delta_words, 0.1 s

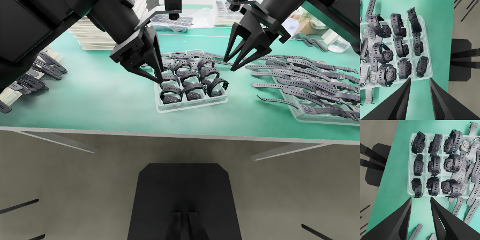R 137 157 266, -41 91 -10, -25 -1 97, 39. L -53 161 225, 44 90 1, 3 -1 -100, 38. Base. Camera 263, 0 87 49, 100 0 0

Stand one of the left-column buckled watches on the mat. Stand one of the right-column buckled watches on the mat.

R left 6 down 9 near 10 tipnear 1 ccw 4 close 1 L right 1 down 5 cw 6 tipleft 1 close 1
